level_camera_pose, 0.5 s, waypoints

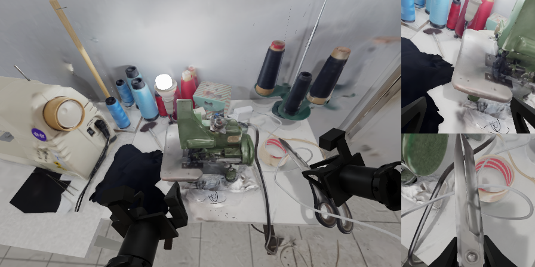R 244 427 198, -33 76 56, 86 0 51, 26. L -119 391 142, 4 38 92, 95 -29 8, 89. Camera 565, -5 79 61, 100 6 0
R561607299467576556586500551026 L470598286504538592595471508089

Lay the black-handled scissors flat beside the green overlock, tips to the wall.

R574617308491580559599499515000
